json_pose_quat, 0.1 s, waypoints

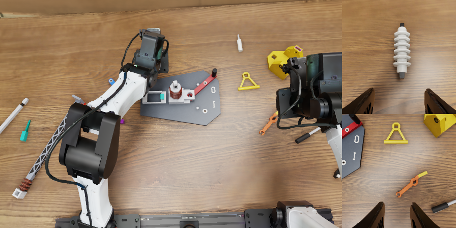R 293 -243 218, 42 6 -90, 9 -100 -3, 27. L 518 94 82, 69 -4 -73, -5 -100 1, 50. Camera 34 27 900, 33 2 -94, -4 -100 -4
{"right": {"position": [0.293, -0.243, 0.218], "rotation": [0.022, -0.975, -0.039, -0.218], "gripper": 0.027}, "left": {"position": [0.518, 0.094, 0.082], "rotation": [0.014, 0.929, -0.021, 0.369], "gripper": 0.050}}

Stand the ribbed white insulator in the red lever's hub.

{"right": {"position": [0.257, -0.272, 0.220], "rotation": [-0.004, -0.976, 0.029, -0.217], "gripper": 0.026}, "left": {"position": [0.545, 0.094, 0.071], "rotation": [0.009, 0.925, -0.025, 0.380], "gripper": 0.051}}
